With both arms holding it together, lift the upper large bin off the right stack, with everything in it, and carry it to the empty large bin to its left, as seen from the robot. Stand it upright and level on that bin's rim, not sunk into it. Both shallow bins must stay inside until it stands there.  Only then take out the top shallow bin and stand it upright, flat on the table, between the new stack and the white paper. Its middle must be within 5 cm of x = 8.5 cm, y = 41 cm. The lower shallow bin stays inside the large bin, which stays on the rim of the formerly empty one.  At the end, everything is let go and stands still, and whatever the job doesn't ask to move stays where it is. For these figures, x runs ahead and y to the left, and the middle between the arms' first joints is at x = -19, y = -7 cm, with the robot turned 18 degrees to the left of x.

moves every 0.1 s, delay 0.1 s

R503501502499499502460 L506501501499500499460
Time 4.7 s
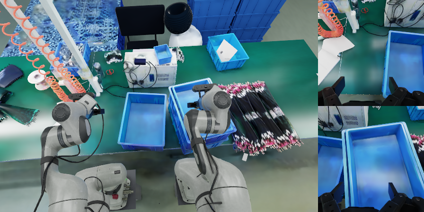C561 R555717371498589546600498508088e551671221 L404717362496588547600501507088e433670214

R507502504498499503460 L512502502499500498460
R514503508496497506460 L525505505498500497460
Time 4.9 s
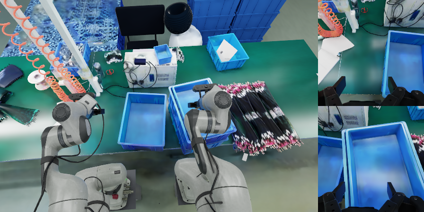C561 R557718371496589545600500508073e552669223 L406718362498589546600499506075e433670215

R517504510494496509460 L532506506497499496460
R511502507496497507467 L522504504497499497460
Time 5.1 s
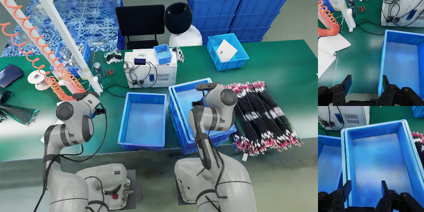C561 R560719373489590542599507510053e554666226 L413719363500590544600497507056e432669215

R511501507497497506477 L520503504498499497469
R513503507496497507487 L527505505497499496479
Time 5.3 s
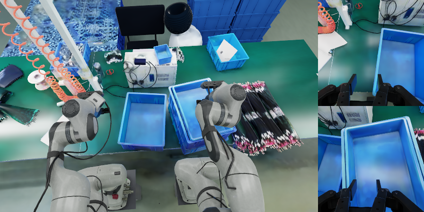C561 R562719374486591540599510512032e557663230 L416719363501590543600495508036e431668216

R522506511494496510500 L538508507496500495488
R513502510496497506500 L524504505497500497500
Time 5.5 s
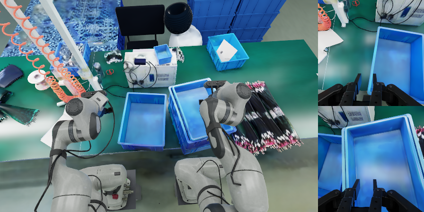C561 R567721376478591536597518514030e559660234 L424721364504591540599492508024e430666218

R510501508496497506500 L521503504498500497500
R514503507495497507500 L528505504497499496500
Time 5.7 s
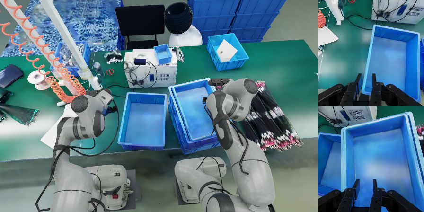C561 R568721377474591533596522515030e562657239 L427722364506592539599490508024e429665219

R522506512494496510500 L538507507496499495500
R513502510496497506500 L523504506498499497500
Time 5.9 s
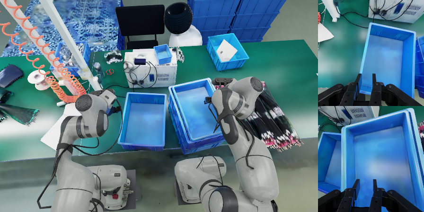C561 R574723379467590529594529516030e564655244 L436724365509593536599487509024e428663221

R511501507496497506500 L522503505498500497500
R515503507496497508500 L529505504497500496500
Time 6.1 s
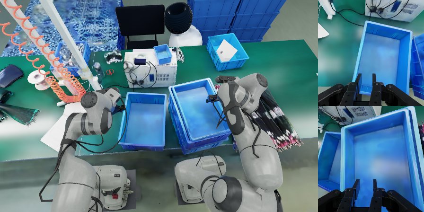C561 R575723380464589526593533517030e566652250 L439724366510593535598485510024e428661224

R521506512494496510500 L538507506496500495500
R513504510496497506500 L523504506498499497500
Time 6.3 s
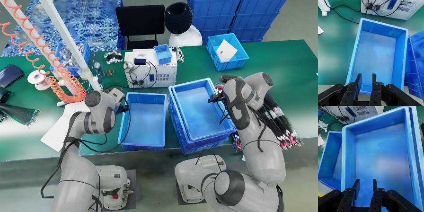C561 R580725382456587522590541518030e568650256 L447725367514594532598482510024e427659226

R511501508496497506500 L521504505498499497500
R515503507496497508500 L529505505497499496500
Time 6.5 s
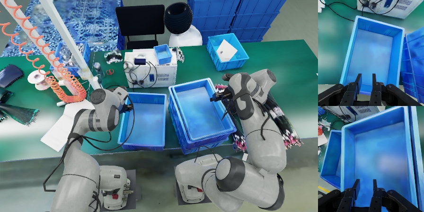C561 R581725384453586519588544518030e569649263 L451726367515594531597481511024e427657229

R523506511494496510500 L538508507496500495500
R513504511496497506500 L524505507498500497500
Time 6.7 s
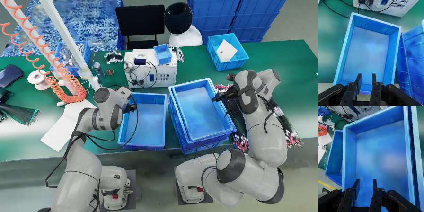C561 R586727385446583514584551519030e569647271 L459728368518594528597478512024e426655232

R511503510496497506500 L521504505498499496500
R515504508496497508500 L529504504498499495500
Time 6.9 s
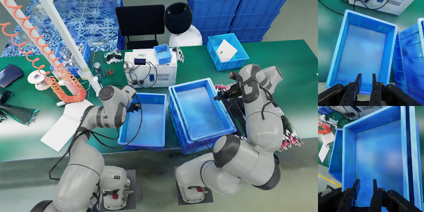C561 R587727387443581511582555519030e568646280 L462728369520594527596475513024e426653235

R523507510495496510500 L538507506497500495500
R513504511496496506500 L524505506498499497500
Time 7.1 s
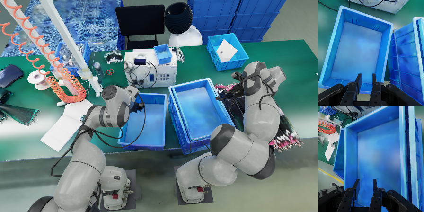C561 R593729388437577507577561519030e563646295 L471730370524594525595472513024e426652238

R511505510496496506500 L522505505497499497500
R516503508496497508500 L528505505497499496500
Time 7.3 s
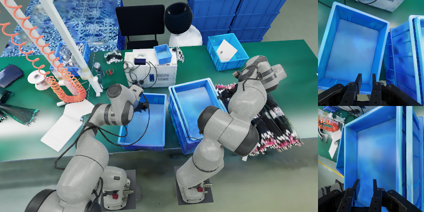C561 R593730390434575502574564519030e558649311 L474731370525594524595471514024e426650241

R524506508495497510500 L538508507496500495500
R513505509496497506500 L523505507498500497500
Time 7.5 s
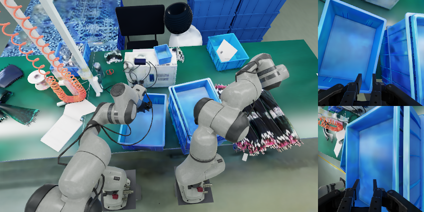C561 R599733391428570499569571518030e559655323 L482732371529594521594468515024e427649246

R511503510497497506500 L521505505498500497500
R514502509496497507500 L528506504498499496500
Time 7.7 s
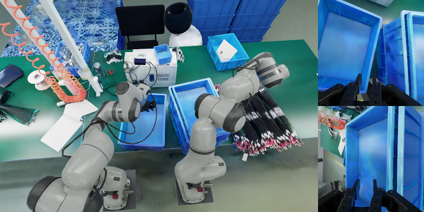C561 R600733393426568496566573518030e562661331 L485733372530593520593467516024e427647249

R521510510494497510500 L538510506497499495500
R514510508496497507500 L524507507498499497500
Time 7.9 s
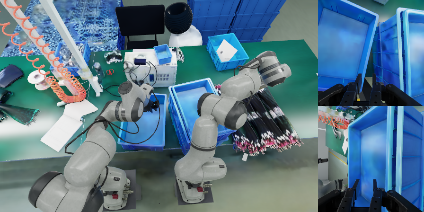C561 R605736394421561492560579516030e568667336 L494735372533593518592464517024e428646253

R510504509496497506500 L522505506497500497500
R512502508496496507500 L528506505497499496500
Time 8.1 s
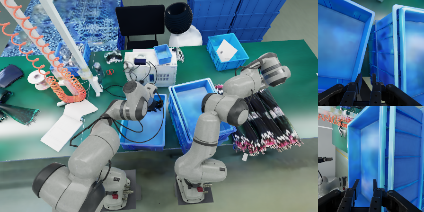C561 R606737395420558489557581515030e574673340 L497736373535592516591462518024e429645258

R519512510494496510500 L537511506496499495500
R515514507496498507500 L523509506498500497500
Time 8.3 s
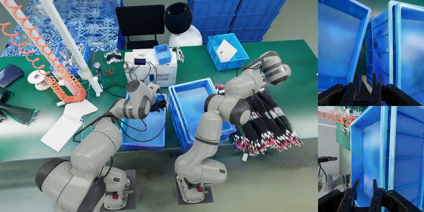C561 R610740397416551484550586513030e581681342 L505738374538592514589460520024e430644262

R510508507497497505500 L521507505498500497500
R507505508496497504500 L526508505498499496500
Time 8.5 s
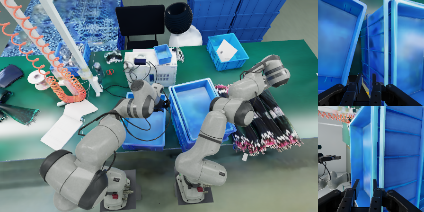C561 R612741398414548482547588512030e587688344 L508739375539591513589459520024e431644267

R512514508495497507500 L532512506497499496500
R511513503498499505500 L518508505
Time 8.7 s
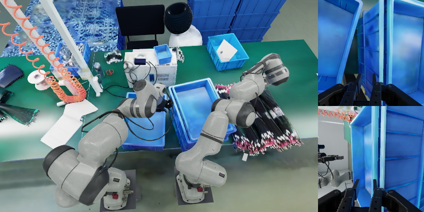C561 R614745399412543479542590510030e593695344 L516743376542590511587457522024e432644271

R506505502 L511505504
R500501504 L512505502
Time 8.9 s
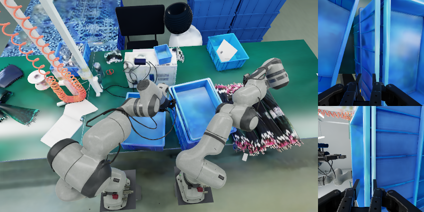C561 R616746399412542479540591510030e597699343 L517743376543590510587456522024e433644274

R501509504 L516509503
R504511500 L509506503
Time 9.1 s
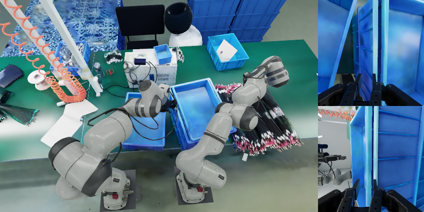C561 R616748400412542478541591510030e597700343 L521745376543590510587456522024e434644276

R503505501 L505504502
R500502501 L505504501
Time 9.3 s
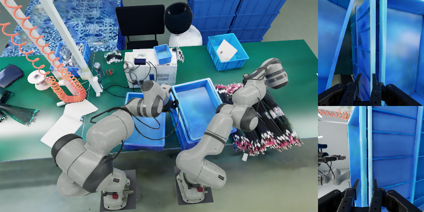C561 R617749400412542479541591510030e598701343 L522746377543590510587456522024e434644278

R499505502 L507506502
R500506501 L506505503
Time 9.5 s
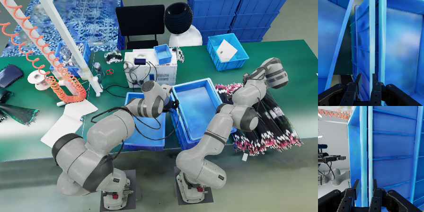C561 R616750400412542478541591510030e598702343 L523747377542590510587456522024e435644279

R501505500 L504504502
R501504500 L505505501
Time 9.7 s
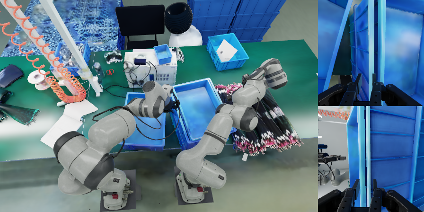C561 R616750400412542478541591510030e598702343 L524747377542590510587456522024e435644280

R501505500 L505507501
R500505500 L504505502
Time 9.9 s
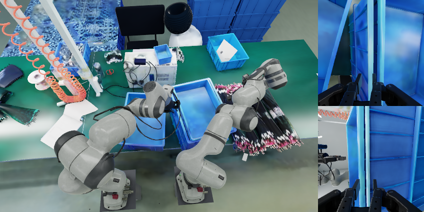C561 R616751400412542478541591510030e598702343 L525749377542590510587456522024e435644281

R500502500 L502501502
L501500501
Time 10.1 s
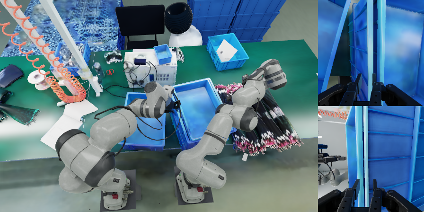C561 R616752400412542478541591510030e598702344 L525749378543590510587456522024e435644282

L500501500
hold
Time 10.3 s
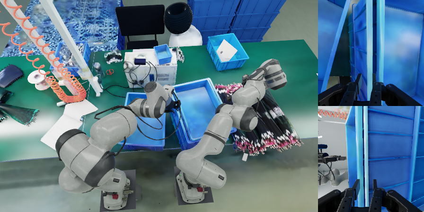C561 R616752400412542478541591510030e597702344 L525749378542590510587456522024e435644282

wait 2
R494504497 L502506499
R488507494 L503510498
R485508494 L505513500
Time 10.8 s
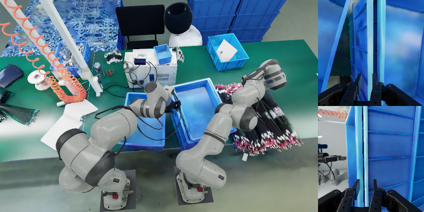C561 R614753399412542478541591510030e594699345 L526751377542590510587457522024e436645283

R487506496 L504511502
R493504497 L506509503
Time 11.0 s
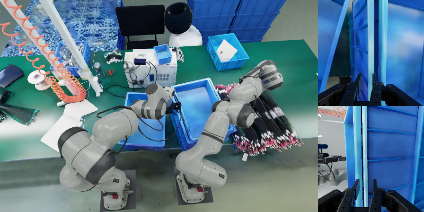C561 R611754399412542478541591510030e591696346 L527754377542590510587457522024e436645285

R495503497 L507507503
R495503498 L508505502
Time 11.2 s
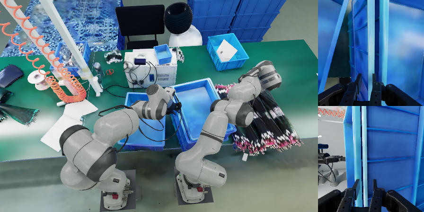C561 R610755398412542478541591510030e589695346 L528755378542590510587457522024e437645287

R495502498 L507504503
R497501499 L505502502
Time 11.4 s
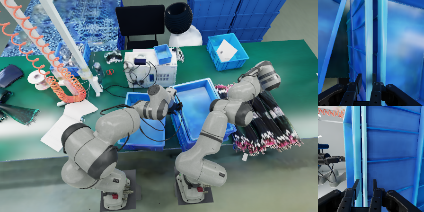C561 R609756398412542478541591510030e588694347 L529756378542590510587457522024e437646288

R497501499 L504503502
R496503498 L503505501
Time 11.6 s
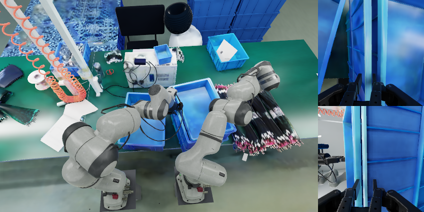C561 R608756398412542478541591510030e587693347 L530757378542590510587457522024e438646289

R494504498 L504507501
R493504498 L504507501
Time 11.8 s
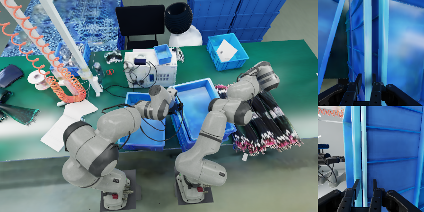C561 R607757398412542478541591510030e586692347 L530758378542590510587457522024e438646290

R496502498 L503504501
R499500499 L502501501
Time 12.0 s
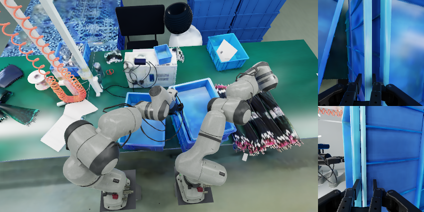C561 R606757398412542478541591510030e585692347 L531760378542590510587457522024e438646291

R500500500 L500500500
hold
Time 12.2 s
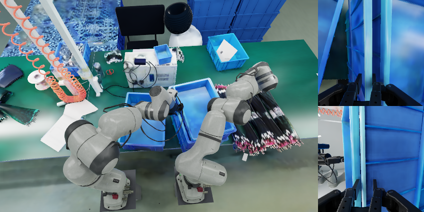C561 R606757397412542478541591510030e585692347 L531760378542590510587457522024e438646291

hold
hold
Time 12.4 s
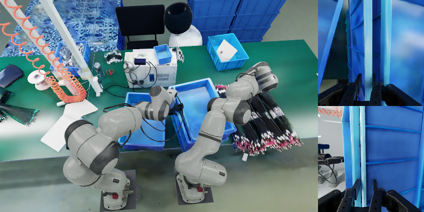C561 R606757397412542478541591510030e585691347 L531760378542590510587457522024e438646291

R500498500
R500496500
R500496500
R500497500
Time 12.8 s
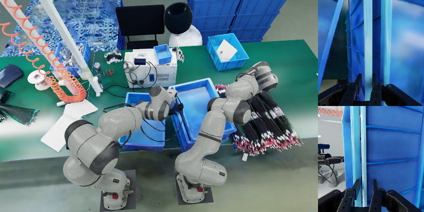C561 R606756398412543478541591510030e585691347 L531760378542590510587457522024e438646291

hold
hold
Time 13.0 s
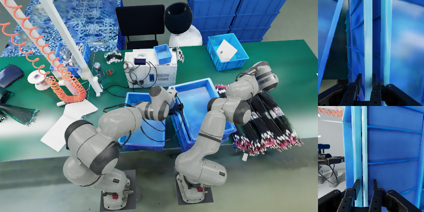C561 R606756398412542478541591510030e585691347 L531760378542590510587456522024e438646291

hold
R500499499500500500470 L500500500500500500476
R500499500500500500470 L500500500500500500476
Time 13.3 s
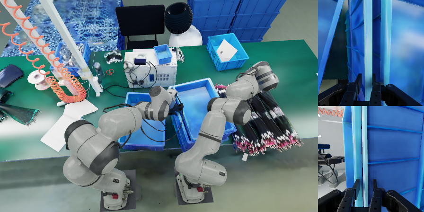C561 R606756397412542478541591510026e585691347 L531760378542590510587456522022e438646291

R500499500500500500474 L500499500500500500478
R501500500500500500484 L499500500500500501484
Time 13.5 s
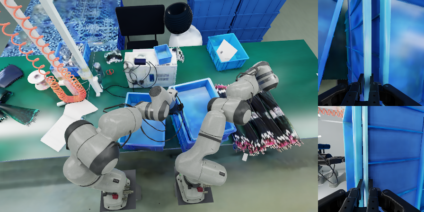C561 R606756397412542478541591510009e585691347 L531759378543590511587456522016e438646291

R500497500500500500490 L499497500500500501484
R500495500500500500490 L499495500500500500484
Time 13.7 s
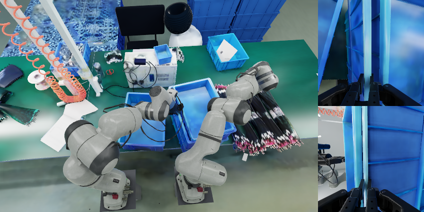C561 R606756397412542478541591510010e585691347 L531759378542590511587457522016e438646291

R500488500500500500490 L499489500
R501482500 L499482500
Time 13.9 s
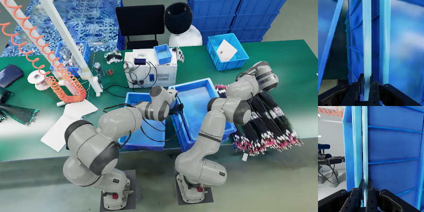C561 R606756397412542478541591510010e585690347 L531759378542590510587457522016e438646290

R501476500 L500476501
R501476500 L500475501
